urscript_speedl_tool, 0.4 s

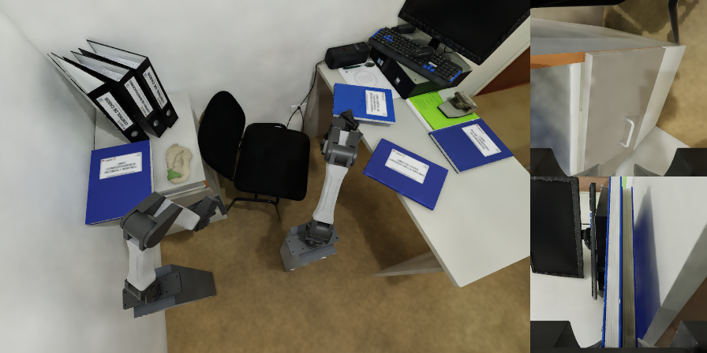R 398 867 741, 75 6 66, 0 100 -8, 29. L -338 1020 301, -29 79 55, 38 62 -69, 36. Camera 906, 0 91 42, 100 0 0

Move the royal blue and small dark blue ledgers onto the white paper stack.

speedl(in_tool([-0.004, 0.012, 0.004, -0.01, 0.00, 0.01]), a=5) # right
rq_move(255) # right
speedl(in_tool([-0.004, 0.003, 0.006, 0.01, -0.01, 0.00]), a=5) # left
rq_move(130) # left
